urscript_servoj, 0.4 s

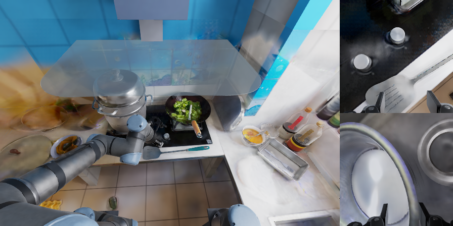R joints -215 -132 -123 -22 119 -15, -261 -680 80, 46 -19 -87, -80 33 -50, 44. L joints -102 -83 -134 -34 83 20, 397 50 349, 28 -19 -94, -56 -83 0, 60. Camera -73 -4 1109, 68 -4 -73, -3 -100 3
servoj([-3.7438, -2.2982, -2.1500, -0.3901, 2.0826, -0.2569]) # right
rq_move(127) # right
servoj([-1.7809, -1.4536, -2.3433, -0.5907, 1.4422, 0.3574]) # left
rq_move(80) # left

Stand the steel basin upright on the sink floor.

servoj([-3.7251, -2.1756, -2.1829, -0.4435, 1.9921, -0.2251]) # right
rq_move(128) # right
